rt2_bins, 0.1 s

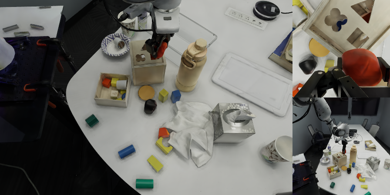R 613 3 194, -1 3 -100, 70 71 1, 59. Camera 538 -476 745, 2 45 -89, 100 -5 0

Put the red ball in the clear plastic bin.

0 129 135 129 128 128 128 201
